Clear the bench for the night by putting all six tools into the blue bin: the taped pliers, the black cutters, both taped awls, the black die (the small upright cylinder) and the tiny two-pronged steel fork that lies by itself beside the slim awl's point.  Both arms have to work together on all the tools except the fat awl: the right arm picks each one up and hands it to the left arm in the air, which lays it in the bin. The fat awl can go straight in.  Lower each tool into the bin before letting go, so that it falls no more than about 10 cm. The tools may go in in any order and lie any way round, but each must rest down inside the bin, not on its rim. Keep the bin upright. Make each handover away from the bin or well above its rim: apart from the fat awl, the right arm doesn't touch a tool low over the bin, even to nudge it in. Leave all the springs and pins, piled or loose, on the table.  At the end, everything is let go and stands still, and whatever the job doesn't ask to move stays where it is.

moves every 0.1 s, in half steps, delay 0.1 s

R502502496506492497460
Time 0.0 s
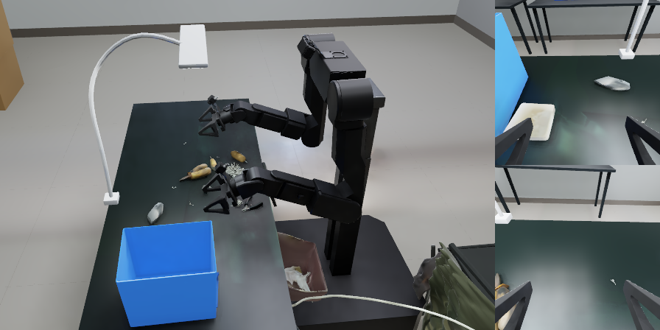C534 R454729654408538495493496600099e569739675 L467729536408538490489500599099e584739537

R505502490511482493460 L500504496
R507500493517474490464
R507500493521470488484
R505492486521468488500
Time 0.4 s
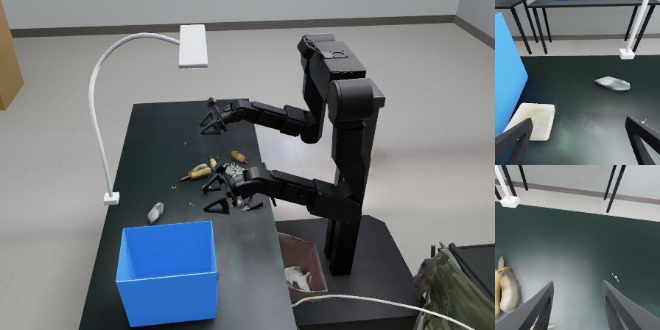C534 R456732653413547487480490597051e567737681 L467729536408538490489500599099e584739537

R501488486521466490500
R501486486521466492500
R503492490521468490500
R503496486521468488500
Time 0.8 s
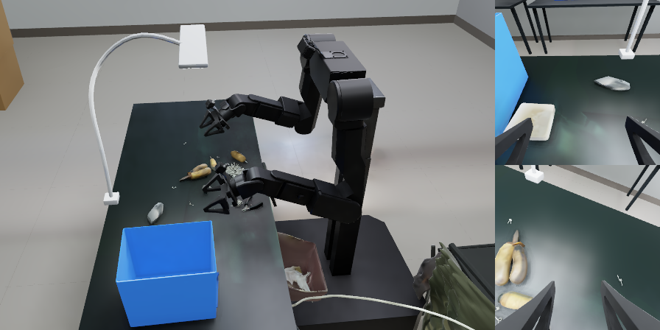C534 R457733650422558474457480588049e561732693 L467729536408538490489500599099e584739537

R503498488521468488500
R501500490521468488500
R503502492524468486500
R501502490522468486500
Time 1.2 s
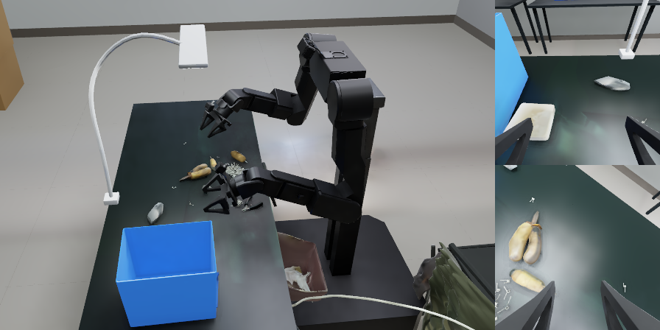C534 R460733647436569467435475572049e553726702 L467729536408538490489500599099e584739537

R501502492521470488500
R503504494521470488500
R505504492522468486500
R501504492522468486500
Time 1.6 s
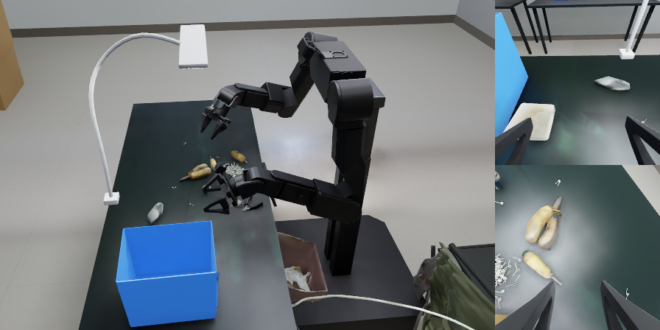C534 R462734644452580464419474552049e543719708 L467729536408538490489500599099e584739537

R499504492522470486500
R503506494522470486500e433438529
R503508494522468486500e431428531
R504510504525468487500
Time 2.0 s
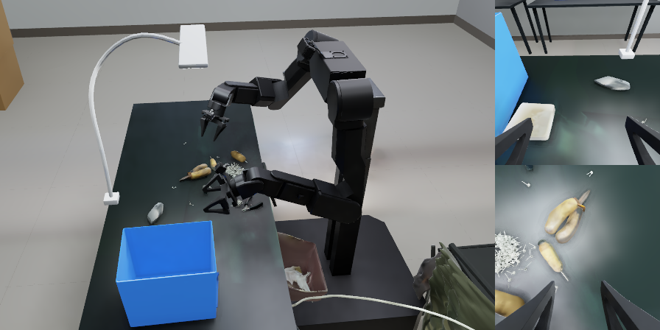C534 R464735641469589466407478528049e531711711 L467729536408538490489500599099e584739537

R502510496524470486500
R505516488522470486500e434444497
R503514486520470486500e430436495
R502516498524468486500
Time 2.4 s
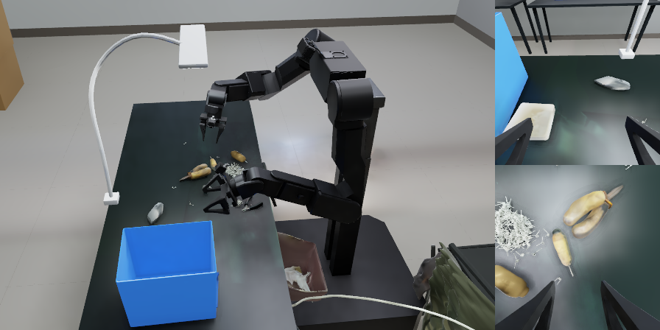C534 R466738639485596475401485503049e519700712 L467729536408538490489500599099e584739537

R502522502524470484500
R505536490522472484500e441460470
R504538476515474487500e441462464
R502526484511480493500
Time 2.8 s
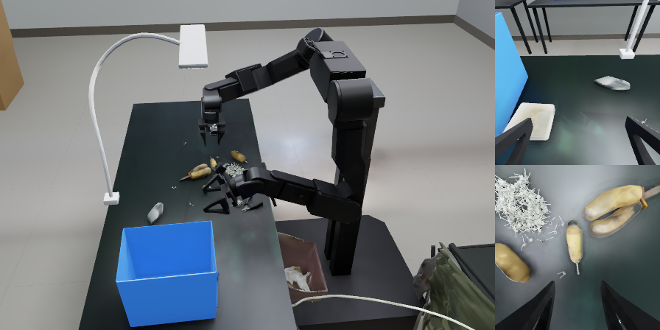C534 R467743639499599488402497482049e509692709 L467729536408538490489500599099e584739537

R499524490504492496500
R501524490e483484490
R501524488e481476492
R500516500506496501500
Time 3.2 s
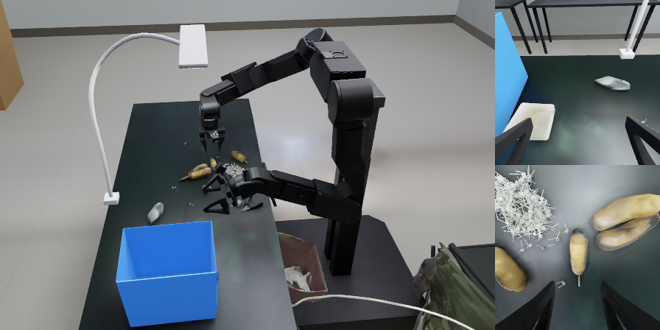C534 R468748636503599489403500476049e504689706 L467729536408538490489500599099e584739537

R494510503
R496512502
R498516500e488482497
R502518496e486482495
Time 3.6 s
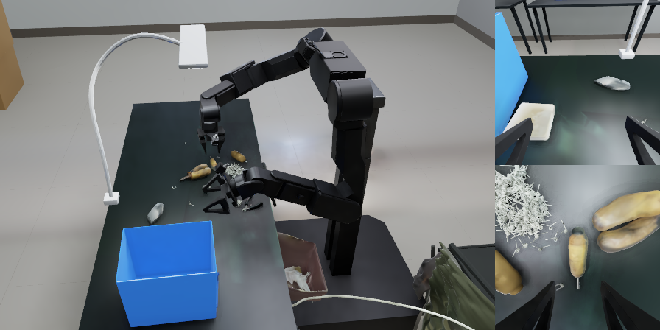C534 R468751637502600490403500476049e503687705 L467729536408538490489500599099e584739537

R498508504504496500500
R494498503
R492496503
R496496502
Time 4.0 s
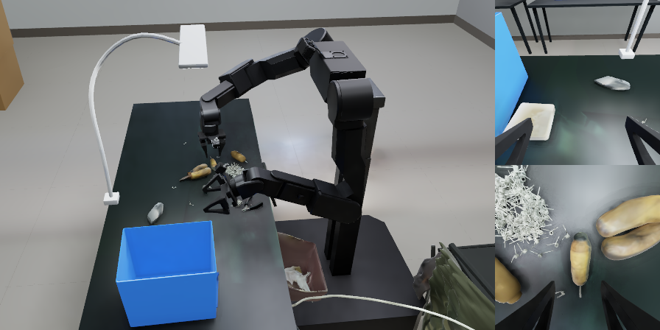C534 R468753636503600491403501476049e501686704 L467729536408538490489500599099e584739537

R496496502
R496496502
R496496502
R498498502
hold
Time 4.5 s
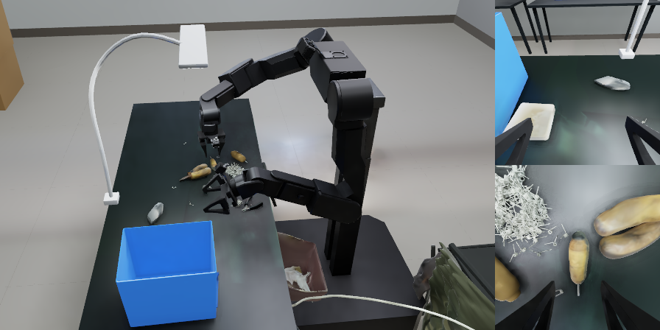C534 R468752636503600491403500475049e501685704 L467729536408538490489500599099e584739537

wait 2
R500506504
R499512506
R499516508
R501516506
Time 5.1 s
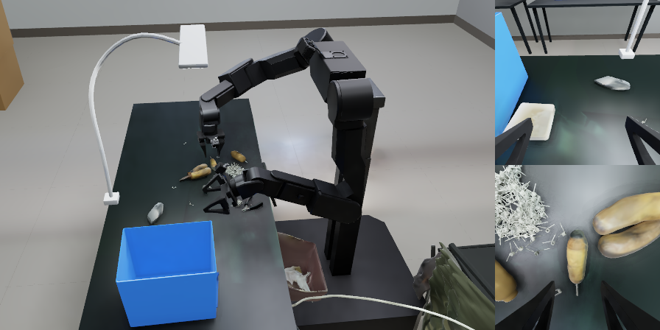C534 R467753637502600491403499475049e501685704 L467729536408538490489500599099e584739537

R504516504
R506520501
R508522499
R512526497
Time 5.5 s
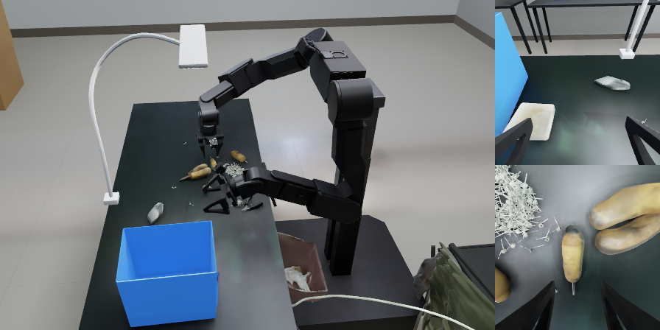C534 R466754638501600492403499475049e501686704 L467729536408538490489500599099e584739537

R515526495
R515522491
R513522489
R511524487
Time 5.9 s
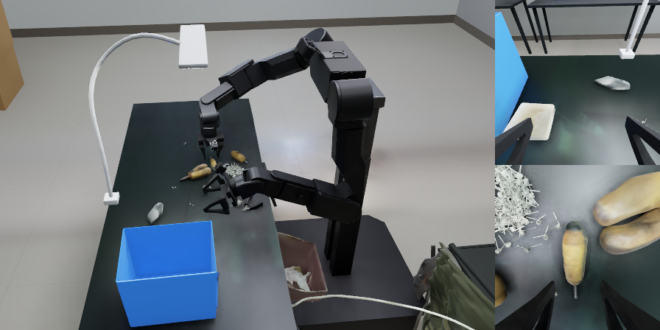C534 R466757639501600492403499476049e501687704 L467729536408538490489500599099e584739537

R514524485
R516520485
R514518485
R514518485
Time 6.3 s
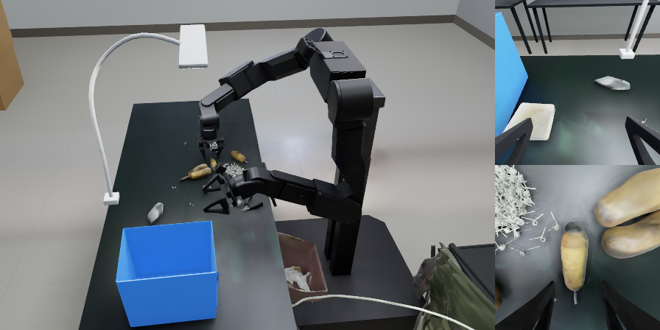C534 R466759639501600493403499476049e502688704 L467729536408538490489500599099e584739537

R514518485
R514518485
R514518485
R514518485
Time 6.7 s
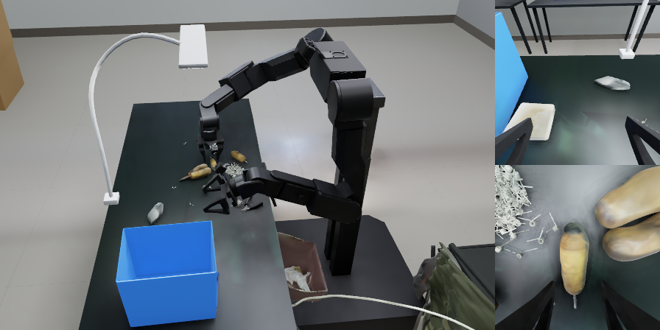C534 R466761639501600493403499476049e502688703 L467729536408538490489500599099e584739537

R514520483
R514518485
R514518485
R516520484
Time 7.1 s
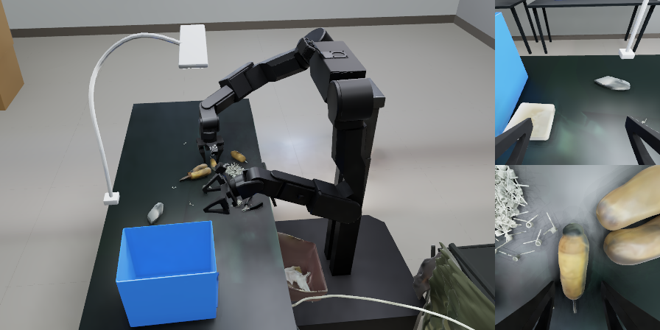C534 R466762639501600493403499475049e502689703 L467729536408538490489500599099e584739537

R500500500500500500500
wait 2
R502502496
R502498496
R502494496
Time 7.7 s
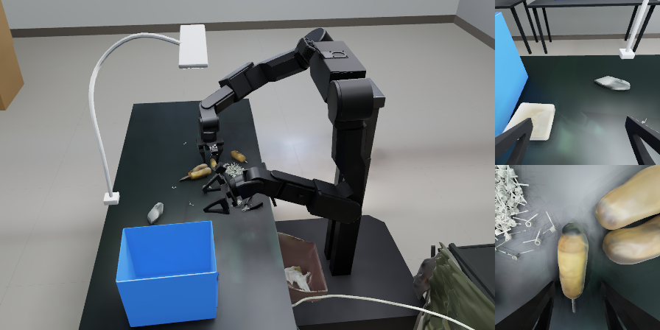C534 R465762639501600493403499475049e502689703 L467729536408538490489500599099e584739537

R502496496498500500460
R505496494498498500460
R502498496498498500464
R502498496498500500481
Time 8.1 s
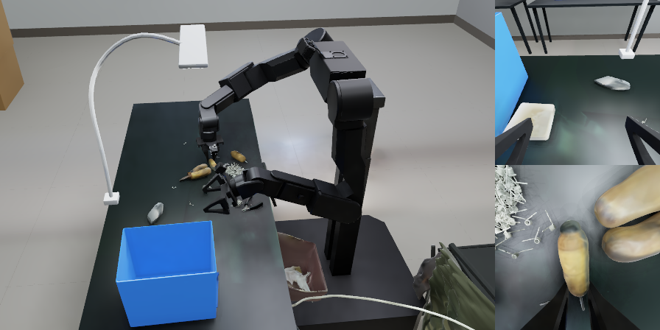C534 R465762640501600493403499475020e502689703 L467729536408538490489500599099e584739537

R502498496500500500481
R504498496500500500481
R502498496
R502498496
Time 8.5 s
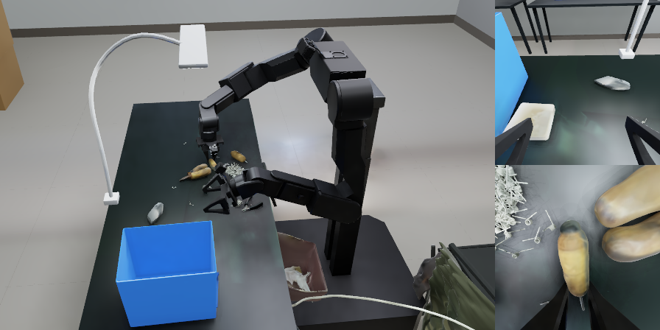C534 R465761639500600493403499475020e502689703 L467729536408538490489500599099e584739536

hold
hold
R502474498 L501490506500510500460
R500448500 L501480512500522500460
R494426499498498502490 L501468508498528502465
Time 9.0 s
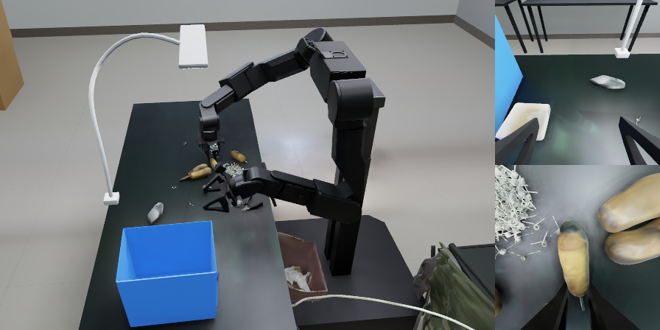C534 R467759638503600492403501475020e502688703 L467729539408539496495498600075e584739535

R486416501496500504490 L500458504497530506485
R488436501 L496460500497522506500
R496448481486500501490 L496460502495524506500
R498448462474502497490 L497456514499532506500
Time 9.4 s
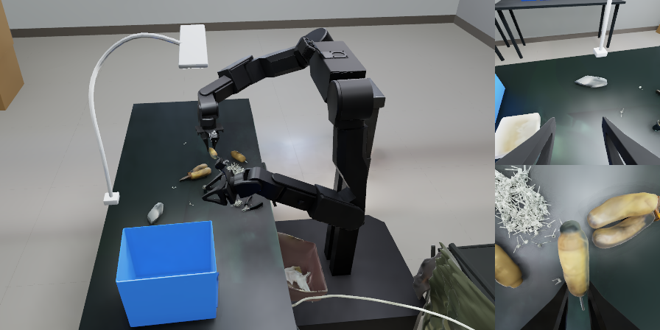C534 R466746636503599488403500475020e500682706 L468725542409538515515497599049e583736524

R493460473482504500490e495478508 L496466500496520504500
R491466471480504500490e496484504 L496468498496520504500
R496468463472502497490 L499464512500532504500
R501470452466504495490 L495458508496536504500
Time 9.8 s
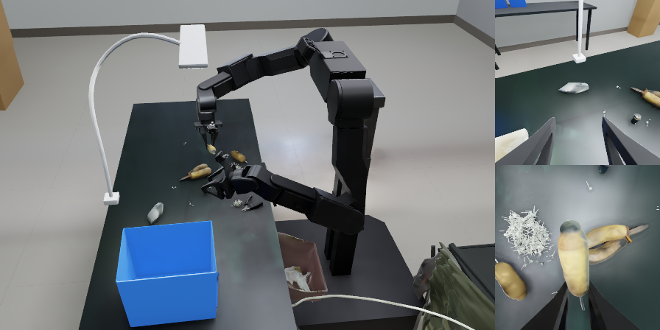C534 R466738628504595470403497478020e500680707 L468718545413536534535496594049e580732515

R501470446467504493490 L493460505496536502500
R510478445467502491490 L497464514498538502500
R508478437465502490490 L495468512496536502500
R507476434465504490490 L495470510498536502500
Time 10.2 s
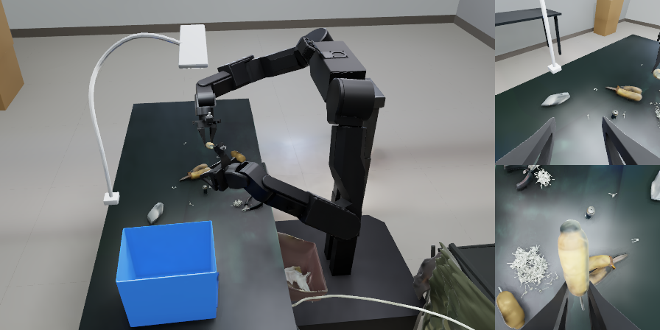C534 R466731618506585448402495481020e501683707 L469710549425534557560497580049e573724502

R504476436465504490490 L495468512498538502500
R502476438465504490490 L493470509498536500500
R502478438467504491490 L491468509498536500500
R502480438467504491490 L493470513498536502500
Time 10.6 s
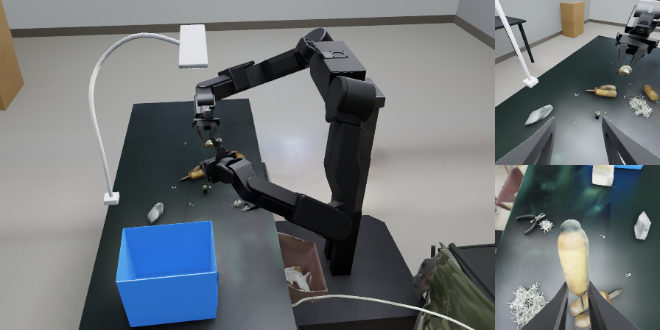C534 R466723606509568428401496484020e502688704 L470703553444532576580498560049e563716494

R504478438465502490490 L492472515498536502500
R502480440467504493490 L492476521500536500500
R500480440467504491490 L490480523502534500500
R504480438467504491490 L491490533504534502500
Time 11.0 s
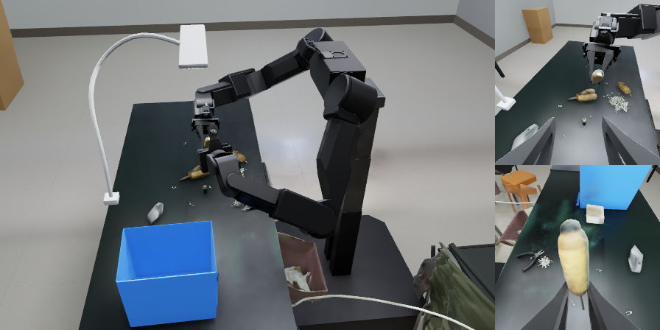C534 R467716595510547413401497487020e503695699 L470696559467530589594500535049e551708490

R502484444471504491490e510550457 L490496539506530501500
R504492460481502494490 L488498537506520499500
R501498472486502495490 L490504535506512501500
R498500480490502495490 L495508530506508501500
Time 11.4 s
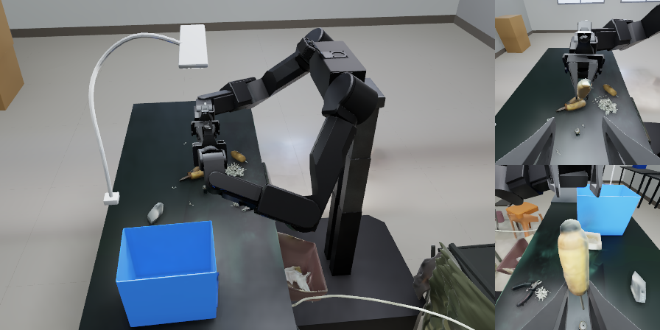C534 R467712586510530405401498489020e504702693 L469695565483527595598500518049e541704492

R498502482492502495490 L495508530508508501500
R502506482494500497490 L495506526506506501500
R504508484494500497490 L494504519504504500500
R501508486494502495490 L496502520504506500500
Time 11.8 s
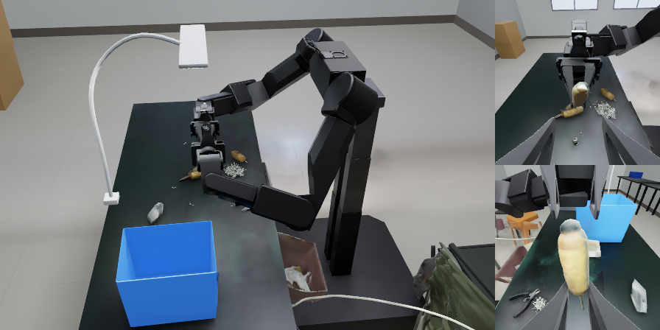C534 R467710583510525404401498490020e504704691 L469697569487523597599500513049e538707495

R501508486 L496502520
R504506484496500496490 L496500522504504500500
R501504486 L496500518
R501506490 L497500512
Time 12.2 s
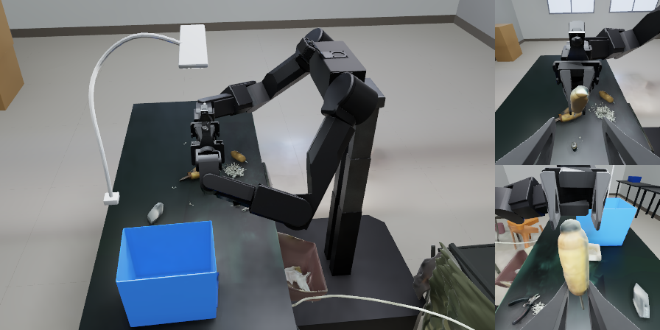C534 R467709582510522403401499490020e504705690 L469698572490521597599500511049e537708497

R501510492 L497498506
R501510494 L500498504
R501508494 L500498504
R503506494 L500498504
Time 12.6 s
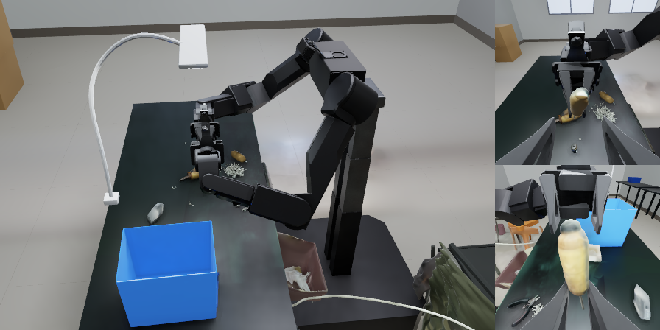C534 R467709581510521403401500490020e504705689 L469698572490521597599499511049e536708498

R500504496 L500498504
L500498504
L500498504
hold
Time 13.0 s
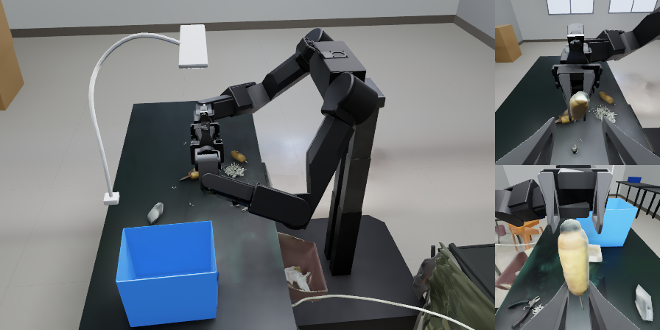C534 R467710581510521403401500490020e504705689 L468698573490521597599500510049e536708498

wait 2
L497500510
L496498518
L495498526
L495498526
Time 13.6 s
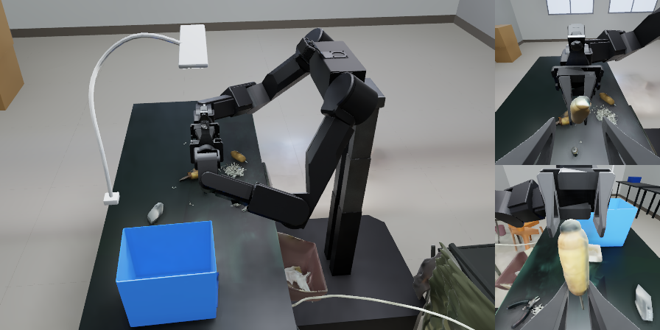C534 R467710581510521403401500490020e504705689 L468698575490521597599500510049e535709500

L497498526
L500500522
L502500520
L503500512
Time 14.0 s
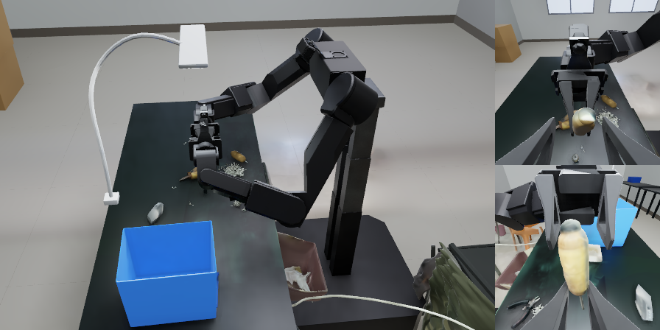C534 R467710581510521403401500490020e504705689 L467698579490521597599500510049e533710503

L503500510
L503502512
L502502516
L504502517
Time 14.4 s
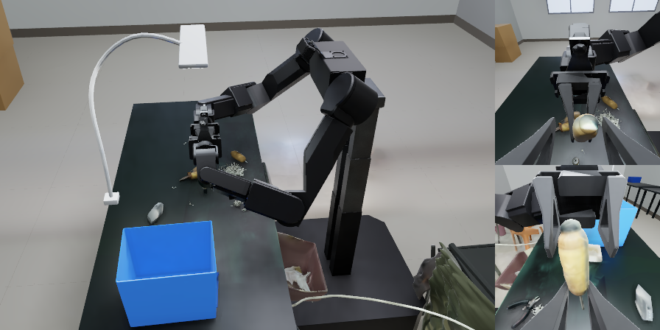C534 R467710581510521403401500490020e504705689 L466699582490521597599500510049e533711504

L505502511
L506500505
L504500500
L504502500
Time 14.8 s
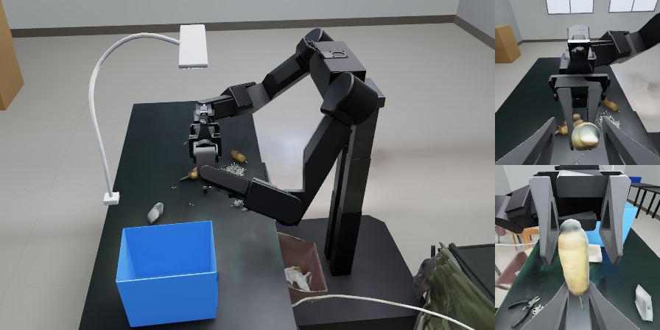C534 R467710581510521403401500490020e504705689 L466698584490521597600500510049e532712506

L504502500
L504502500
L504502500
L504502500
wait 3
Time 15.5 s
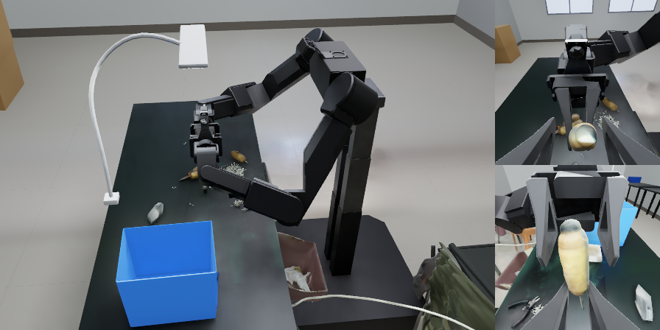C534 R467710581510521403401500490020e504705689 L467699584490521597600500510049e532712506

hold
hold
L500500498500500500460
L500500500500500500460
L500502500500500500464
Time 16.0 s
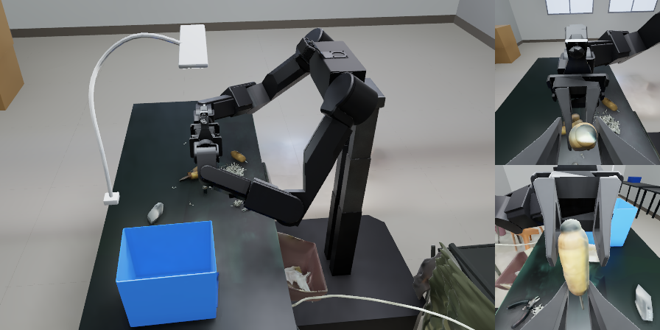C534 R467710581510521403400500490020e504705689 L467699584490521597600500510030e532712506

L498500498500500500476
L498500498500500500476
L498500498500500500476
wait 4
R502500500498500500525
R500500500498500500525
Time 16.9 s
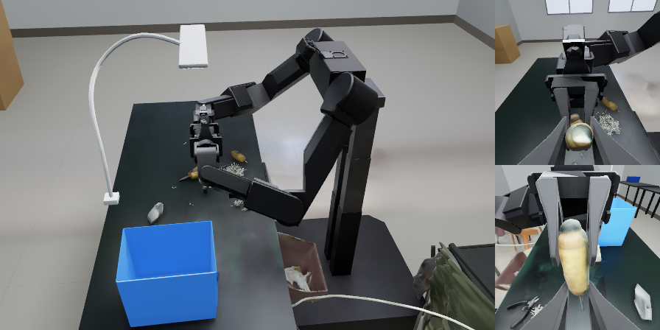C534 R467710581510521403400500490020e504705689 L467699584491521597600500509024e533712506

R500502500500500500522
R496498500500502500505
R496498500
hold
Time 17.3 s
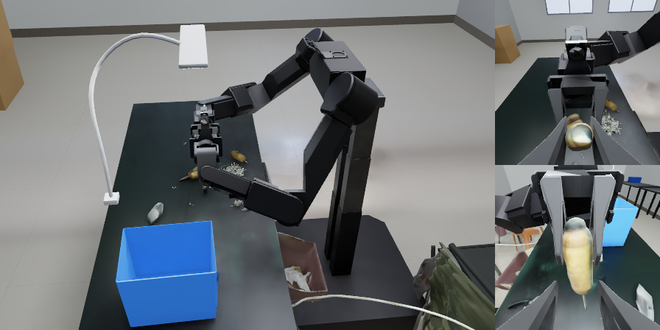C534 R467710581510521403401501490043e505706689 L467699584491521597600500510024e533712505

hold
R499496510 L503494472
R498494522 L506488442
R495494532 L496496419490488497490
R494494540 L488496416485480492490
R490496539 L495490433488484495490
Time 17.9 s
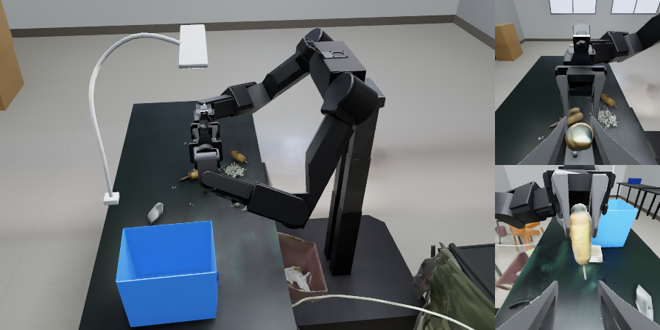C534 R467710583510520403401501489043e505705690 L467698573487522597599497514024e536708498

R494498542504500502517 L499490436486482497490
R498498544506498503517 L493492431485476492490
R494498540506500503510 L500494444486482495490
R496502540510500505500 L500498444487482493490
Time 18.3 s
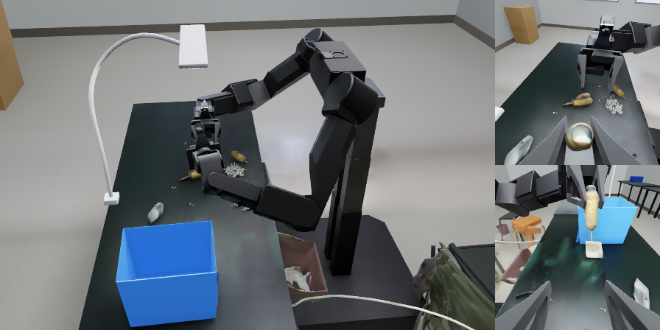C534 R467710588511522403401501489058e506704694 L464696560474531592595493529024e541703490

R502502538513496507500 L496498439487476491490
R501496534511498507500 L500498444486480495490
R499498532513498507500 L502498440484482494490
R507502531513494507500 L496500437485478490490
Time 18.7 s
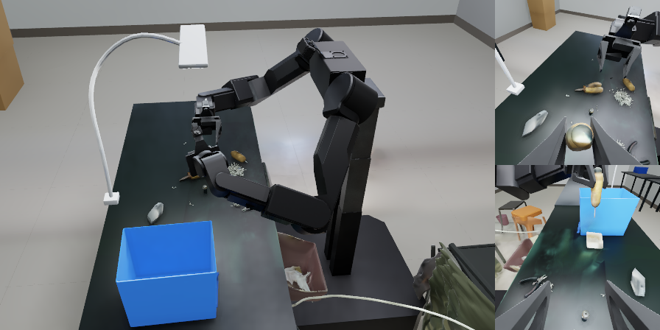C534 R468711594512529405401499487059e507701698 L462695548463539584589490544024e547699484

R503500528511496507500 L498498443487480493490
R499502532513498507500 L498496441487480493490
R505504533515496508500 L496498439485478490490
R503500528511496507500 L498498443485480492490
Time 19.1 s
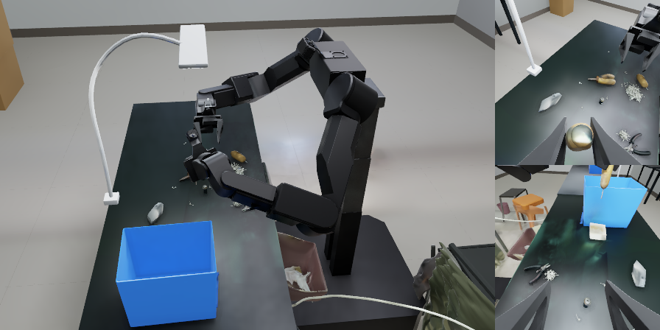C534 R470713597514537408401497484059e506698701 L460695537454549574581488558024e551695480

R501500530511496507500 L498498439485480492490
R503504532513494507500 L494498437485478490490
R501502530513496507500 L496496443487480493490
R499502532513498507500 L494490441486480495490
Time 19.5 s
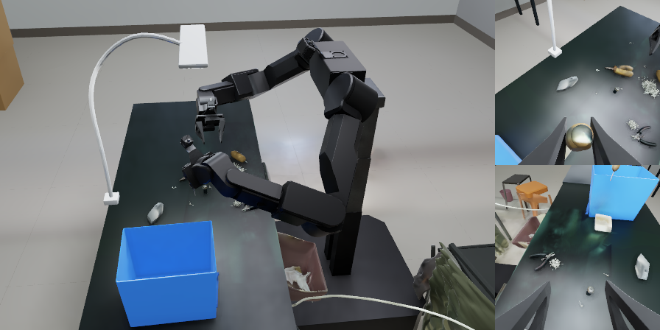C534 R471715601516544412402495479059e506696703 L458695525448558562570488571024e554690476

R505502533513496507500 L491492435483476492490
R503502530512496505500 L492486443486480495490
R503502530514496505500 L492482439486480495490
R503502530515496508500 L489488431485476492490
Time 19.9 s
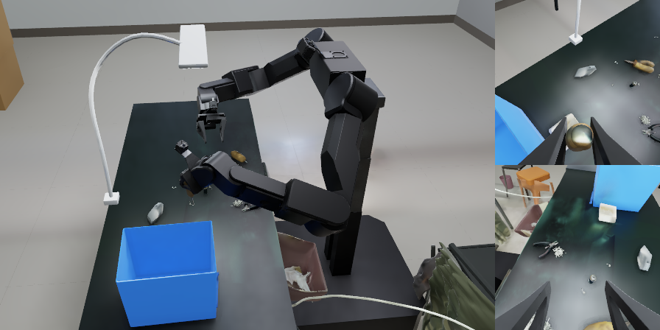C534 R473717605517551416403494476059e506693705 L457695514443567549558490581024e556687474

R503500528511496507500 L490488437486480495490
R503500532511496507500 L490492437489478493490e504460482
R505504535515496508500 L491502429485474488490e502458482
R503502530511498507500 L497504435485480488490
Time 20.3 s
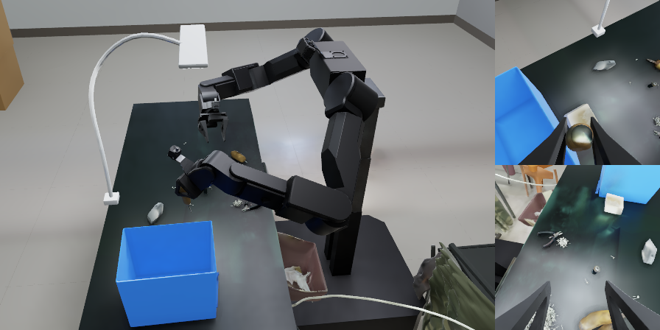C534 R474719609518558421404493472059e506690707 L454695502441573534544494590024e556683472

R503500530511496507500 L494510441491480489490
R505504533513496507500 L494524437489476485490
R501502530514496505500 L496522441489480487490
R501502532514496505500 L497530447491484487490e497474492
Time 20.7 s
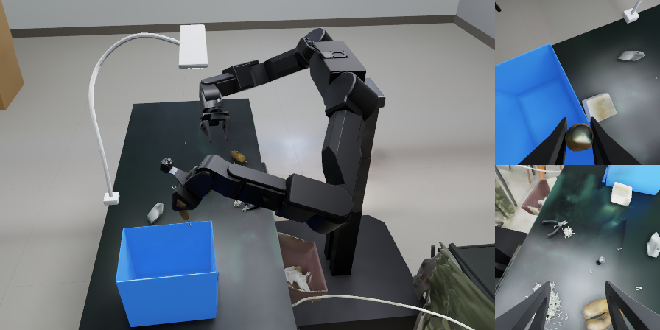C534 R476720613519564426405492469059e506688709 L453698490444580520530497595024e556679471

R501502532513496507500 L500542444494480483490e495474493
R503502530511498507500 L506542444494482483490
R505504535513498507500 L503548454495484485490
R507504535515496508500 L500556458493484485490
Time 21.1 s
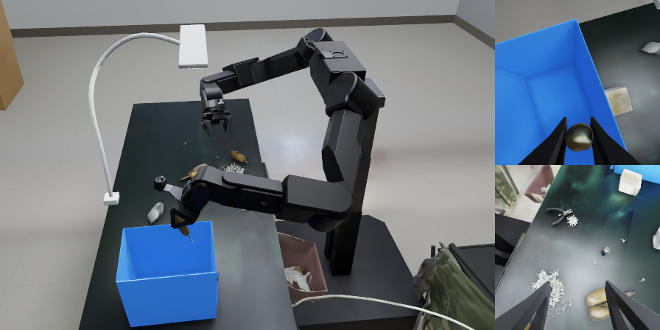C534 R477722616519570431407491465059e506685711 L453706481450586511518498598024e555676470

R503500530513496507500 L499548470497488488490
R503500532513496507500 L495554487499494490490
R504504537515494508500 L493564491499494490490e481504506
R508508543519494508500 L494576495499494490490e481508508
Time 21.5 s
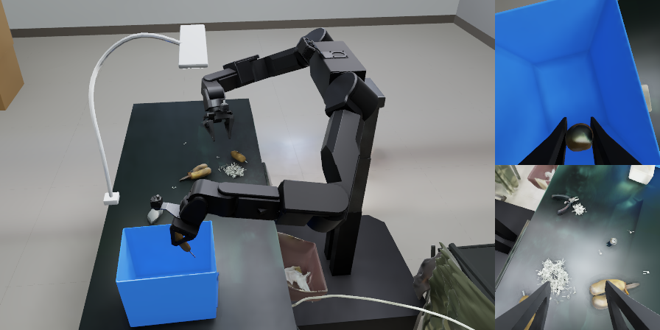C534 R479724620519577438408491461059e507683713 L453716474456590505510500600024e553677471

R506508543519494510500 L494574499499498492490
R508506541517494510500 L492570503499500494490
R506508541519494508500 L498578504499498490490
R508506543519494508500 L500584504499498490490
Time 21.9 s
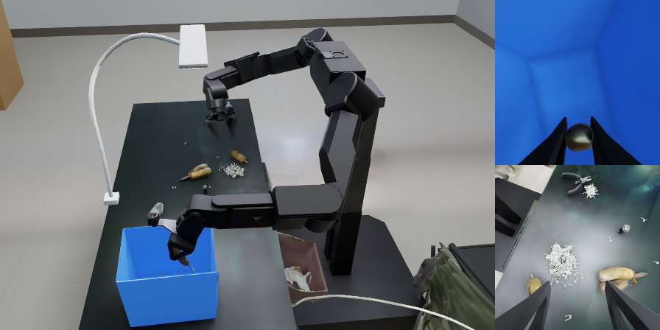C534 R481727627518584449411492456059e507680714 L451728473459591503507500600024e550679473

R506504541517494510500 L500586504501498490490
R508504543517494510500 L502582502501498490490
R508508543519494508500 L502578502499498490490
R508506541519494508500 L504552502499500492490
